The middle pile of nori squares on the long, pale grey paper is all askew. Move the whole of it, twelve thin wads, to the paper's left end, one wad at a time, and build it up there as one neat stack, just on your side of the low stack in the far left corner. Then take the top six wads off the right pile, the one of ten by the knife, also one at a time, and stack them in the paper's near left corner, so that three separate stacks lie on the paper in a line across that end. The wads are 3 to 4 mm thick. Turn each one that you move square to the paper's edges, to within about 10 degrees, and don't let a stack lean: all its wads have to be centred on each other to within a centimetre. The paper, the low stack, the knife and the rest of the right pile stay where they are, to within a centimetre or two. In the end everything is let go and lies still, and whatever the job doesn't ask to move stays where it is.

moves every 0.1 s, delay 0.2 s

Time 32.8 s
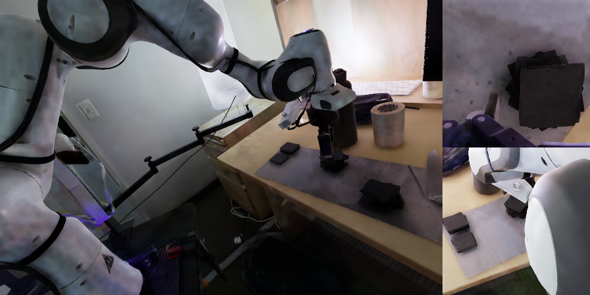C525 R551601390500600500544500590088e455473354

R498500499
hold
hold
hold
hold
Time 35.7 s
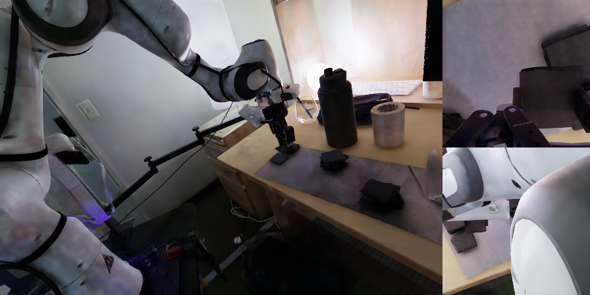C525 R522597417500600501472499596050e446463356

R493525506500477500490
R502524501500486500490
R506522500500493500490
R508517500
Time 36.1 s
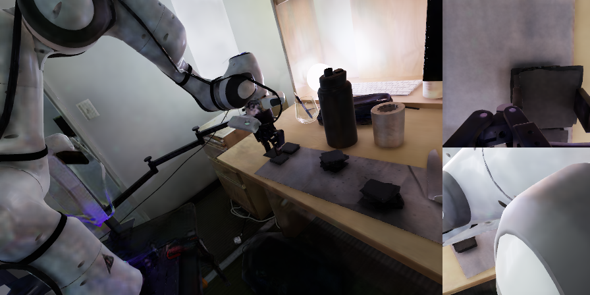C525 R513602422500600500444499583050e445463358

R508513501
R508508502
R509506503
R509505503
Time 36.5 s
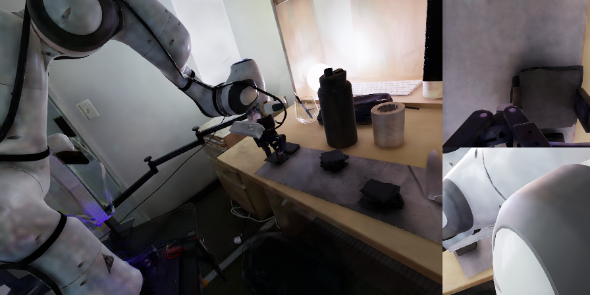C525 R512606421499600500440499580050e446465359

R509505503
R509505503
R508505503
R507504502
R504503501
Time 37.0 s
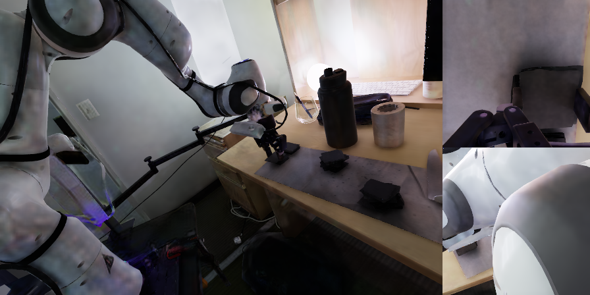C525 R513606421500600500440499580050e447466359

R502501501
hold
hold
R498498499
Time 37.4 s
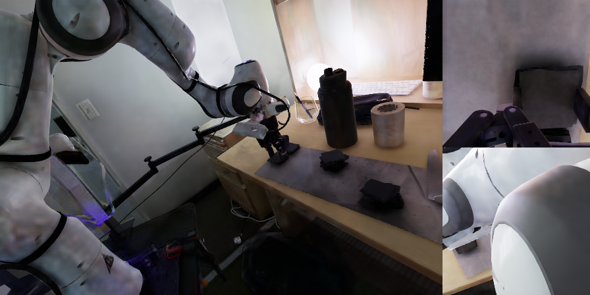C525 R515608422500600501441499581050e448467359

R498499499
R498499499
R498499499
R498499499
R498499499
R498499499
R498499499
R498499499
R498499499
R499499499
R499498499
R500498498
R500498498
R500498499500500500538
R500499499500500500538
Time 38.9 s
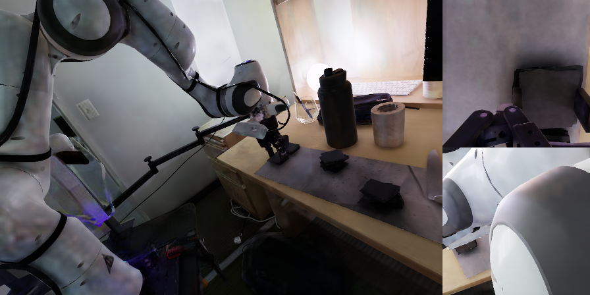C525 R515608422499600501441499580050e448468360

R500499499500500500538
R499500499500500500531
R499500499500500500523
R499500499500500500514
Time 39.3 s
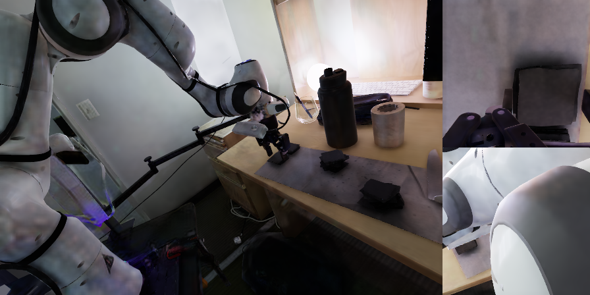C525 R515607422499600501441499580069e448467360

R499494499500500500506
R500488499
R505476495500508500500
R509467490500516500500
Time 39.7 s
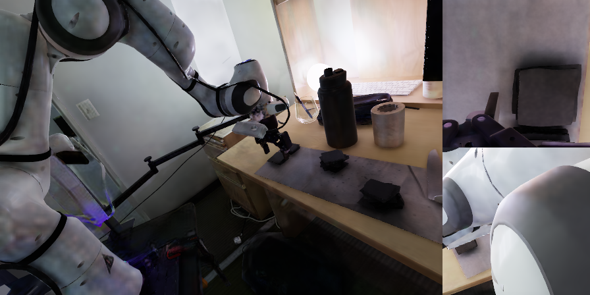C525 R515607422499600500441499580088e448467359

R523468478501524500500
R535472467501529500500
R547483456501531501500
R555493451501532501500
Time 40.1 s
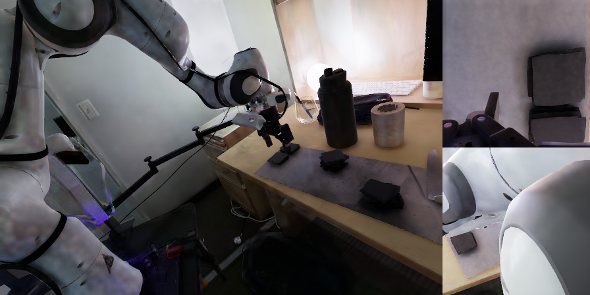C525 R519598418501600500452501588088e446463357

R559501453502533501500
R559505458502533501500
R553512469502531501500
R547516477502530501500
